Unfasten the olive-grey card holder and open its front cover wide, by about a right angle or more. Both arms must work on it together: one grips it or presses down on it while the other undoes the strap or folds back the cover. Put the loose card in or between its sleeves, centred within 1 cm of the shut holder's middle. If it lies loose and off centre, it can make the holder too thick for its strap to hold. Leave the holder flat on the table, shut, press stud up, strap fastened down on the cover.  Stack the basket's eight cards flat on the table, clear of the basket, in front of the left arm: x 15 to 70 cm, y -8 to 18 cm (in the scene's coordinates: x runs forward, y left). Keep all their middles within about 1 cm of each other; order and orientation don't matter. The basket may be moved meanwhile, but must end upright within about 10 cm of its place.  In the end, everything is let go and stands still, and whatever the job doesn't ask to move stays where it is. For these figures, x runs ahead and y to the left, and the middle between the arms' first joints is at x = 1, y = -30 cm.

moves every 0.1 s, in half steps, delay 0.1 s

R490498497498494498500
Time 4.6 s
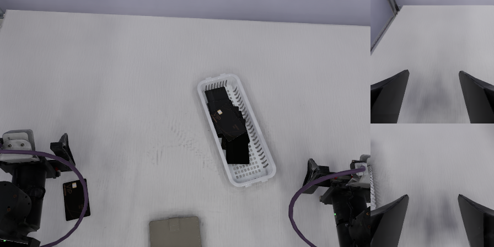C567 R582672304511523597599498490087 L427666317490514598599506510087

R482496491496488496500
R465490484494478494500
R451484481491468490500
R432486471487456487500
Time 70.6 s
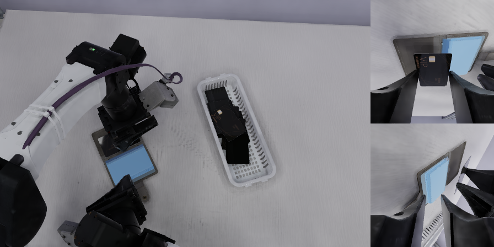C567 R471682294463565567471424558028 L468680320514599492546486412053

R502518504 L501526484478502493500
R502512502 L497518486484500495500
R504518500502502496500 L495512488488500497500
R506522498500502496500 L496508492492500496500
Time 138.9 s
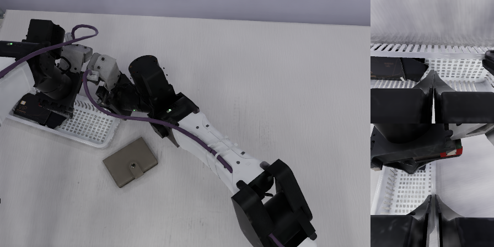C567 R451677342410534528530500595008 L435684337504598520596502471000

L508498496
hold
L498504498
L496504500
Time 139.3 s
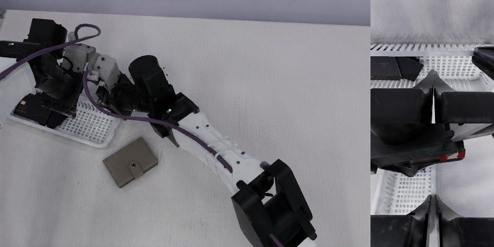C567 R451677342410534528530500595008 L437683337506598520595500470000

L496504500
L496504500
L496504500
L496504500
L496504500
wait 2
L490504499
L482504499
L466506498
L452508497
L444510495
L450512493
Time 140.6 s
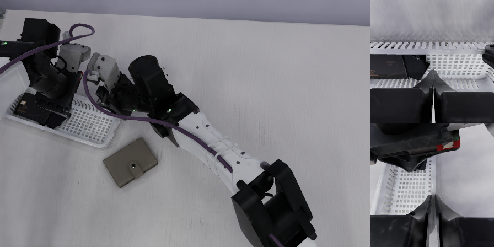C567 R451677342410534528530500595008 L432683337506598520595501470000

L462514492
L480514493
L490516497
L498520498
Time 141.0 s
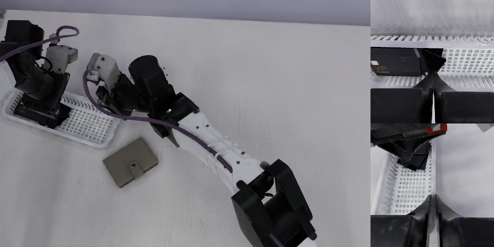C567 R451677342410534528530500595008 L426684336505598519595501470000

L500520500
L500522498
L500524496500500498500
L500526494
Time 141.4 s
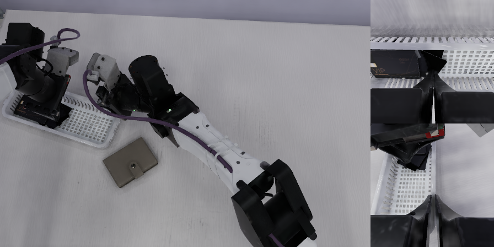C567 R451677342410534528530500595008 L426686336505598519595501469000

L500524494498500496500
L500524494
L500520494
L498520496
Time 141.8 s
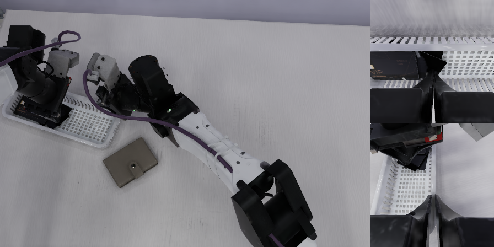C567 R451677342410534528530500595008 L426686336506598519595501469000

L498520494
L498520496
L498520494
L498516496
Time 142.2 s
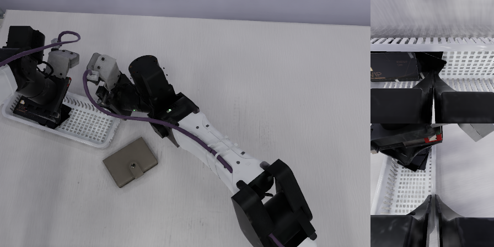C567 R451677342410534528530500595008 L426687336506598519595500469000

L500514496
L500514496
L500514496
L504514502498494500500
L509514510498488502500
L513514515498482502500
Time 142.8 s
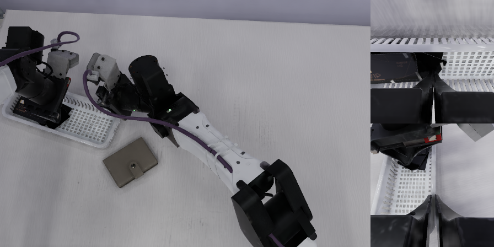C567 R451677342410534528530500595008 L426687336507598519595499469000

L517514523498478502500
L517514523498476502500
L519514523498478502500
L517516515496484502500
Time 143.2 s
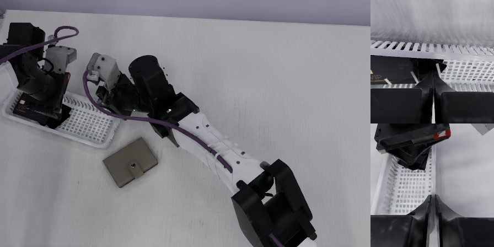C567 R451677342410534528530500595008 L427687338506598519597499477000

L519516513496486502500
L519516511496486504500
L518516509496488504500
L521516513498486504500
